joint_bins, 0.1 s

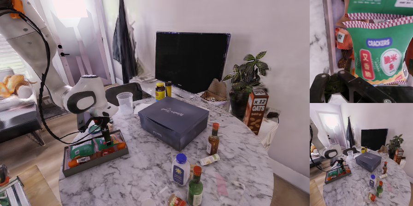R joints 41 26 -15 -140 24 165 28, 433 174 63, 0 0 -100, 41 91 0, 88. Camera 150 -427 588, 66 59 -47, 64 -76 -6

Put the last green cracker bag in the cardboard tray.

128 128 128 127 128 129 129 255
